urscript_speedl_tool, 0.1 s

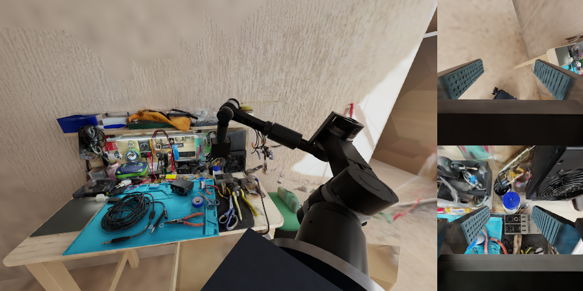R -9 404 716, -9 88 46, 98 0 18, 71. L -556 211 -220, -42 83 36, 17 -32 93, 83. Base. Head -48 22. Camera 513, 0 37 93, 100 1 0

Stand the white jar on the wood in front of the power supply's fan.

speedl(in_tool([-0.006, 0.014, 0.031, -0.03, -0.01, 0.02]), a=5) # right
rq_move(32) # right
speedl(in_tool([0.000, 0.000, 0.000, 0.00, 0.00, 0.00]), a=5) # left
rq_move(5) # left
set_base([0.000, 0.000, 0.00])
set_head([0.00, 0.00])
